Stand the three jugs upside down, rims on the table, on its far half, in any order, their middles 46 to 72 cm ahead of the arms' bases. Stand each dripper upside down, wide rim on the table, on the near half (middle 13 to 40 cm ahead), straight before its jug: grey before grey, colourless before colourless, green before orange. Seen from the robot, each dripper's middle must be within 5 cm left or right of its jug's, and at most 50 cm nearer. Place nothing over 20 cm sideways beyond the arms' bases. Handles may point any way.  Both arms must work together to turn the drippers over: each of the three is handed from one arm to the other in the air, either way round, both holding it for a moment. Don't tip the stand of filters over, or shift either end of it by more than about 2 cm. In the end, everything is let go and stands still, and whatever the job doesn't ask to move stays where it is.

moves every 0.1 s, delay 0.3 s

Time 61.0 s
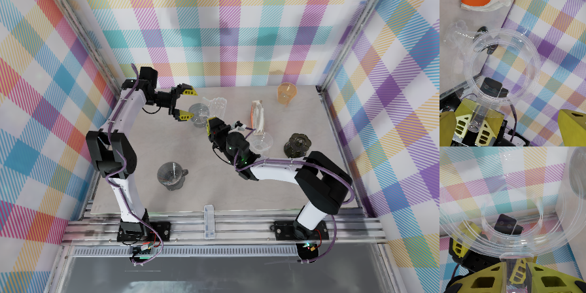C560 R487655372447502585490599491015 L475652384594533505527416548068

R522531546496508441490 L421566430519521550500
R530534540494505439490 L422566421514529549500
R535537536492503438490 L422565413510534548500
R542542531490501438490 L428558411504536543500
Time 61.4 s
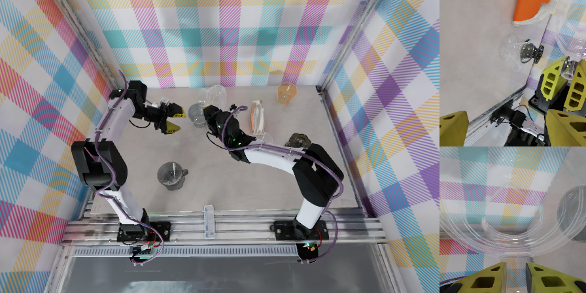C560 R486655386456521587528596491015 L461664371581558509554420526059

R546546527489499438490 L433551411500536539500
R551548521486496439490 L446539429498530531500
R554547518485495439490 L456530444497524525500
R552538513485493445490 L466521462496516520500
